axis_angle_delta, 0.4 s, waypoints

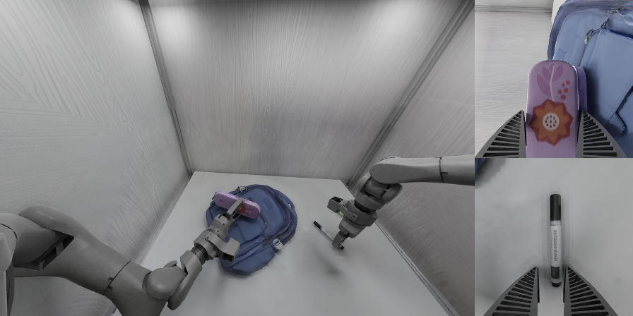R 331 -427 29, -5 -2 -100, 46 -89 -1, 39. L 432 15 141, 83 -53 -18, -12 15 -98, 83. Base. Camera 46 26 675, 83 0 -55, -1 -100 0

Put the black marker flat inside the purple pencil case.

right position: 1.0 -0.1 -0.1; rotation: -0.08 -0.99 0.15 1.0; gripper: 4.1
left gripper: 7.7
base: 0.0 0.0 0.0
